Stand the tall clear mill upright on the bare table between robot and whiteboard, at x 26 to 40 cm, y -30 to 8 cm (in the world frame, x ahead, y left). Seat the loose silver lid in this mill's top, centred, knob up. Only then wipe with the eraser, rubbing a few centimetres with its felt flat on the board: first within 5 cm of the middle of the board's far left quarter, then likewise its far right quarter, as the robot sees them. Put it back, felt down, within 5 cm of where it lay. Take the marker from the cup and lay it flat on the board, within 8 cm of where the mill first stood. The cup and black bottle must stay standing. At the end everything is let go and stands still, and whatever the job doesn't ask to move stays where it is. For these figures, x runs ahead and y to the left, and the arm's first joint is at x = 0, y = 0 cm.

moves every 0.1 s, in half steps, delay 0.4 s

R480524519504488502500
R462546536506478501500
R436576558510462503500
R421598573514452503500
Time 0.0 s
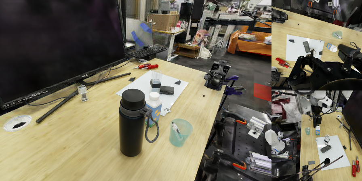C534 R554528384501599487460489409087e646437322

R415608583517442502500
R415610588518438501500
R417610584515448502500
R420610584513460501500
R434612571509474500500
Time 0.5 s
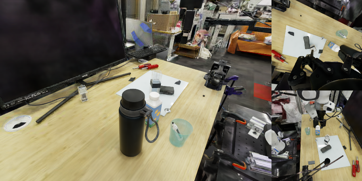C534 R545540391500600493480493402087e637438328

R444616560505484498500
R460580544503492499500
R471544532
R477510521
R482492515
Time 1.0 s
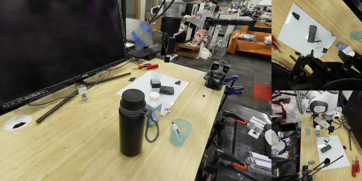C534 R534562402500600499503499400087e620441337

R484488512
R488490509
R490492506
R494496503
hold
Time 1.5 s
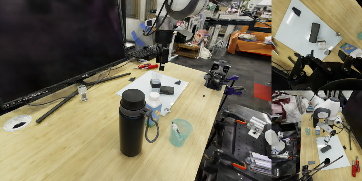C534 R531568405501600500504500400087e612444342

hold
hold
hold
hold
hold
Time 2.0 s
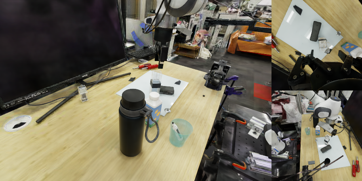C534 R530567406500600500505500400087e612444342

R502532501500500500485
R504562502500502500485
R503578504500502500488
R506586501
R506572501
R505556498
R504532497
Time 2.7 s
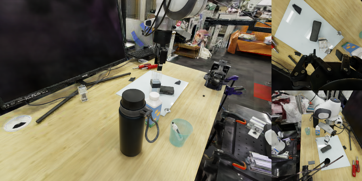C534 R530572406500600500504500400071e610445343

R505514496
R503502495
R503498495
R503496495
R503496495
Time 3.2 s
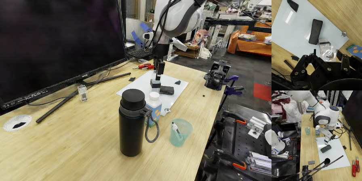C534 R530583407501600499504499400071e604449346

R506498494
R506498494
R506496494
R504496493
R503494495
R504494497
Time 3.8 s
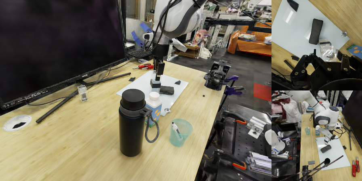C534 R530583407500600500504500400071e604449346

R503496499
hold
hold
hold
hold
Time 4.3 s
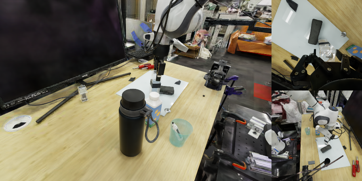C534 R530583406500600500504500400071e605448346

R499502502501500498460
R499502502501500498460
R499502502501500498460
R499502502501500498460
R499502502501500498460
